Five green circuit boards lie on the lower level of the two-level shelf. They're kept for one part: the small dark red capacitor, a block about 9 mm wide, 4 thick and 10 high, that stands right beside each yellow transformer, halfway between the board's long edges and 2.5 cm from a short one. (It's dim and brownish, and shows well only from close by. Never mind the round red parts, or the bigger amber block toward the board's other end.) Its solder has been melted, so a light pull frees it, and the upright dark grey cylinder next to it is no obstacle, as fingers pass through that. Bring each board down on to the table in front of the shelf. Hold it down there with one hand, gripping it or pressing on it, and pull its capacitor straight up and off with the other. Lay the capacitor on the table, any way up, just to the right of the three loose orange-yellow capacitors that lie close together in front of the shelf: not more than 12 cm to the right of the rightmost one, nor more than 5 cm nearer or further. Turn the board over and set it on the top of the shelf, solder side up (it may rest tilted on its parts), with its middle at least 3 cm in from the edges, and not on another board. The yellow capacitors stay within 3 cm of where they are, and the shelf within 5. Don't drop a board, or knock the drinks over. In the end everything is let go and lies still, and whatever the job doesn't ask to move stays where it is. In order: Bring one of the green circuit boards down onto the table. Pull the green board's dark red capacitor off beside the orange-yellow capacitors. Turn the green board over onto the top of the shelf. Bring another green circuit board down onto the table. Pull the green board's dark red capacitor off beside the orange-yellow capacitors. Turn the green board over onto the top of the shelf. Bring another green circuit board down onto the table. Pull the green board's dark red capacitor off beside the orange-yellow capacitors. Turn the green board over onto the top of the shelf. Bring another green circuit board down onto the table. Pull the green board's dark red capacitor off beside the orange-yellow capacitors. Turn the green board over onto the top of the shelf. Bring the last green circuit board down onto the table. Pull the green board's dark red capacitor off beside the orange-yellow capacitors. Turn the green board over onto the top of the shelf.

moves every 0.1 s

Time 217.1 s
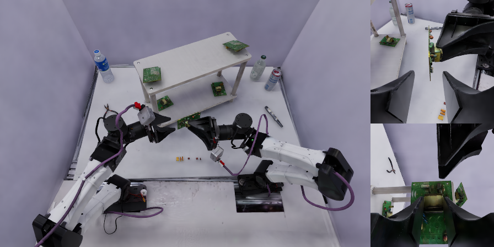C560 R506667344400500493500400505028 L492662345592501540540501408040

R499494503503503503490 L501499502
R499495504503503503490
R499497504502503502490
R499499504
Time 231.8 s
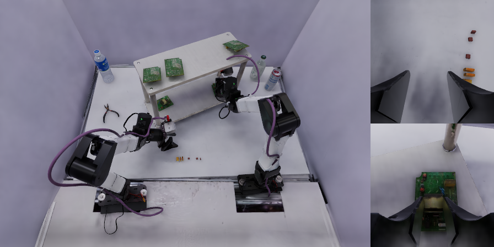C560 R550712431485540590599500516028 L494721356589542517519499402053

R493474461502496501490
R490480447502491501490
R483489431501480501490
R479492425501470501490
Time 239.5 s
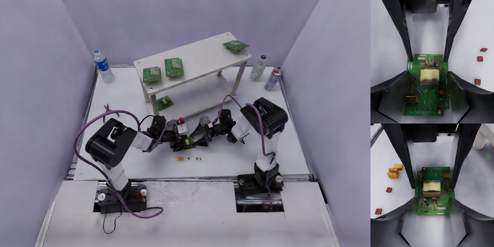C560 R511728359404518481481502598041 L507729358589542517520498402048

R500500500500500500474 L500500500501501500460
R500500500500500500481 L500500500501501500470
L500501500501501500486
R500502501 L500500500501501500485
R500504502 L500500500500501500485
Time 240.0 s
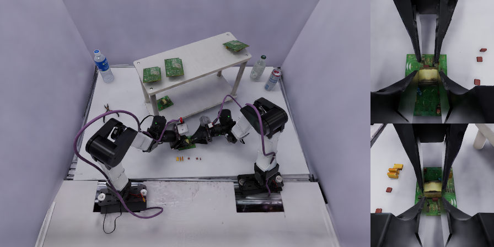C560 R511728359404518481481502598018 L508729358589542517519499402028

R500506503
R499507504
R498504505
R497502505
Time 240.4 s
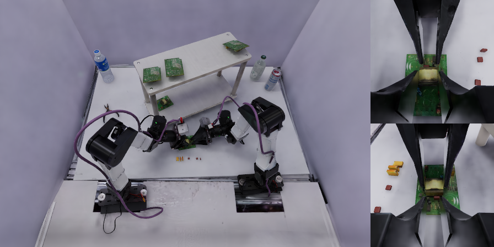C560 R511730359404518480480502598018 L508729358589542517519499402028

R495501505
R493500505
R493500504
R493500505
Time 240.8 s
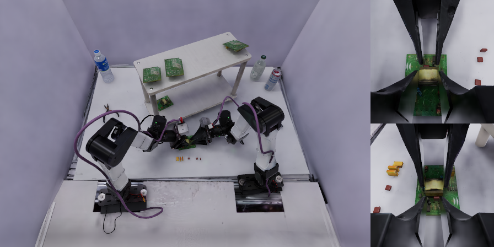C560 R511730359404517480480502598018 L508729358589542517519499402028

R493500505
R494500505
R494500505
R494500505
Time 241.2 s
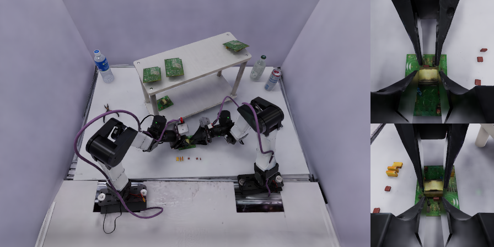C560 R510730359404517480480502598018 L508729358589542517519499402028

R495500505
R497500503
R499499502
hold
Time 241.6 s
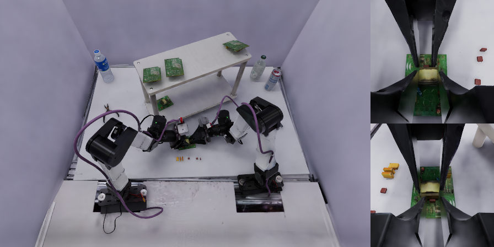C560 R509730360403518481481502598018 L508729358589542516518499402028

hold
hold
R500499500500499500488
R500499500500499500488
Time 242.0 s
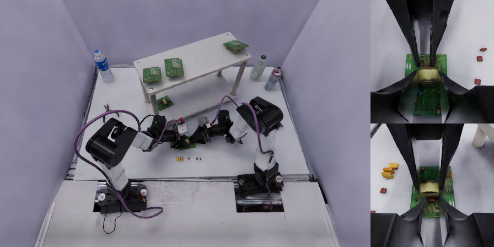C560 R509730360404518481481503598011 L508729358589542516518499402028

R500499500500499500491
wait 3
L500501499
hold
R500500500 L499504498499499502490
R501500500500500499500 L497507497498498503490
R501497499 L494514494495498505490
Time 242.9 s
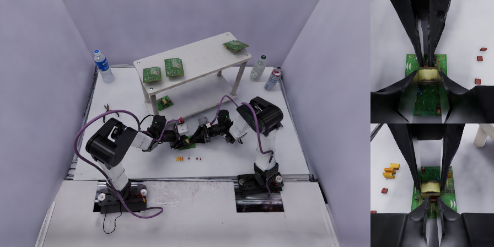C560 R509730360404518480480504598007 L508729358589542516518499402028

R502493498498500498500 L490520491492497508490
R503486497 L486527488489496510490
R504479497 L483535484486495512490
R504471497 L480541482484494515490
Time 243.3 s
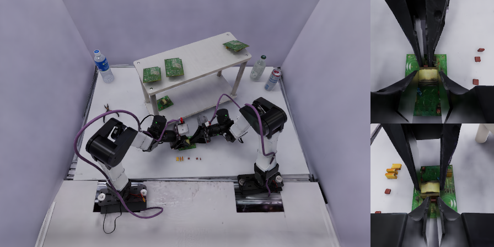C560 R510730359404522481483509598007 L508728358590541515517498401028

R503464499502498503500 L476548480481492517490
R501458499504497505500 L471556478479491520490
R499452499506495508500 L466565475476490523490
R497452502508495510500 L463567475476489524490
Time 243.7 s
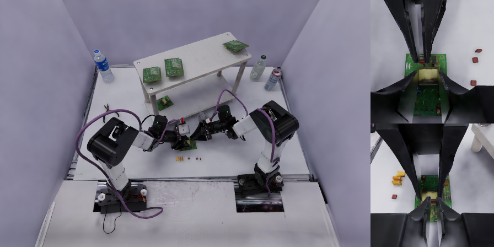C560 R510720360404522482483505598007 L509729357590542513516496401028

R499468501505497507500 L463568474475489524490
R502486499501498503500 L469556479481491520490
R503493498 L476541485486493515490
R503493498 L485520494495495508490
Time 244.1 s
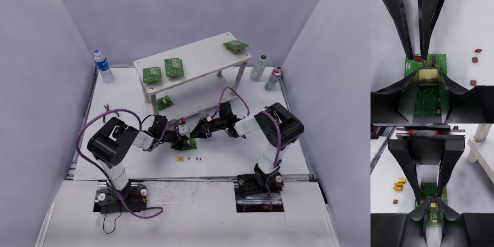C560 R509716360404521481481503598007 L509729357590542512515496401028

R503492499500498503500 L494504502502497502490
R502491500501498503500 L495501503503497501490
R502491500501498503500 L496498505503497501490
R502492501 L495499505503496501490
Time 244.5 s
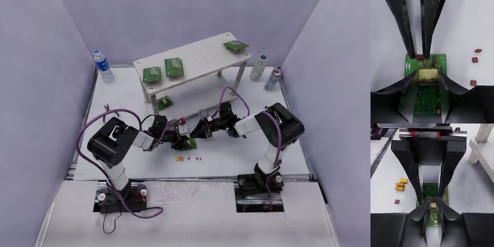C560 R510716360404519480480503598007 L509729357590542512515496401028

R501494501 L495499505503496501490
R501497501 L495499505503496501490
L495499505503496501490
L495499505503496501490
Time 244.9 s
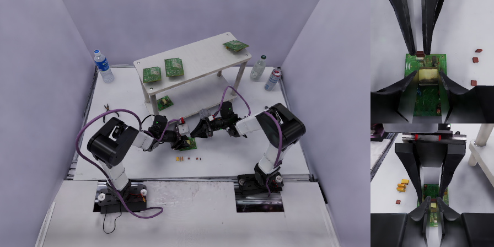C560 R510714360404518479479502598007 L509729357590542513516496401028

L496499505503497501490
L497500504502498501490
L498500503
L499500502
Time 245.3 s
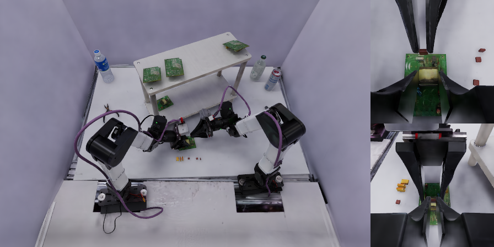C560 R510714360404518479479502598007 L508729358589542516518498402028

hold
hold
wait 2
R505510495499503494500
R511519490498504489500
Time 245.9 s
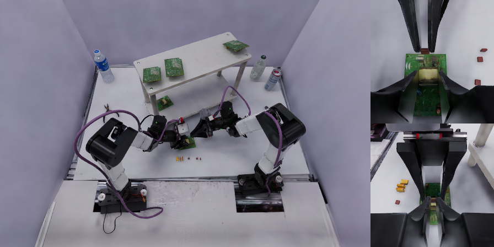C560 R510714360404518479479502598007 L508729358589542517519499402028

R518531470500506476500
R524543449501507465500
R516545432503504460500
R508544426505502459500
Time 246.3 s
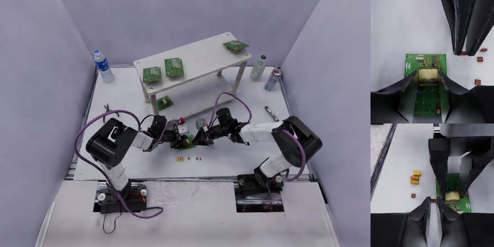C560 R511717347410539484482500598007 L508729358589542517519499402028

R502541445504500469500
R502538463503500478500
R505536486501502487500 L499502498499500501490
R506535494500502492500 L499503496498500501490
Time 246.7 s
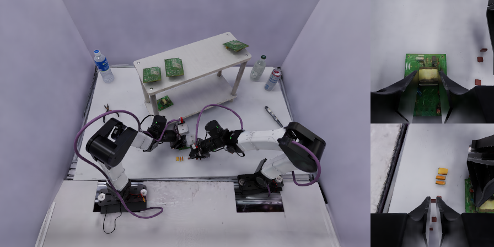C560 R508723336418555483479498598007 L508729358589542517519499402028

R508534494499501493500 L497498493495500503490
R509531492499500494500 L495493490493500504490
R508523492499500495512 L494476489492500505490
R508518492499499495512 L495459491493500504490
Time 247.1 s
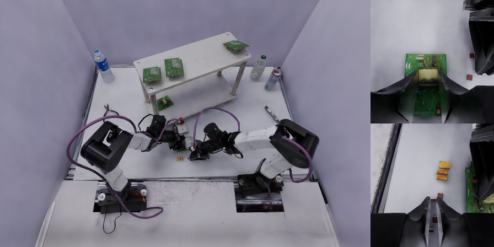C560 R509728335420557484480500598013 L506726355588546514519495402028

R510517491498499495510 L499443497495500503490
R511518490498499494500 L501435501497500501490
R514513488496499492500 L501435502498500502490
R517508485495499490500 L499438500498499502490
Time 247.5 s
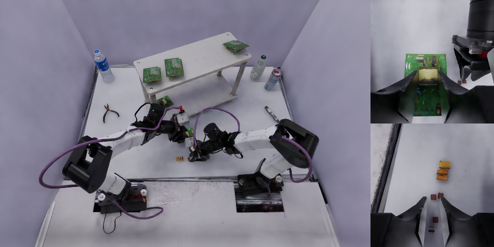C560 R510728335420558483480501598018 L507704357589544516518498402028

R518488486494501493500 L500440502506500502490
R515466489495502498500 L502439505515501501490
R515441498496506509506 L504448503529504500490
R518429504495510516506 L506455501540507500490
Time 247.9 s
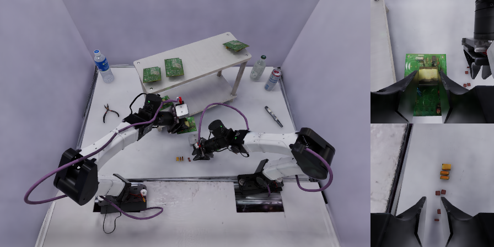C560 R512715335416553486483499599021 L507687359589540522517515403028

R527426509493514521510 L507463494547509500490
R531427509491515523506 L506470492550510500490
R532430509491514524510 L505475490551509501490
R531432509490514524506 L506474491552509500490
